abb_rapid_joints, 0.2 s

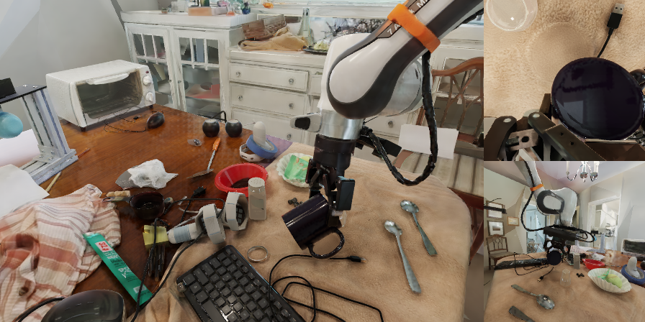R joints 17 12 -17 -135 28 140 -66, 496 45 101, -4 26 -96, -68 70 22, 83. Camera 378 533 518, 46 -72 -51, -85 -53 -2
MoveAbsJ [17.4,11.6,-17.2,-134.8,28.4,140.4,-65.9], vmax, fine, tool0;
g_MoveTo 82.7;

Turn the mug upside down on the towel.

MoveAbsJ [21.0,12.7,-20.0,-127.9,14.2,128.0,-46.2], vmax, fine, tool0;
g_MoveTo 42.0;
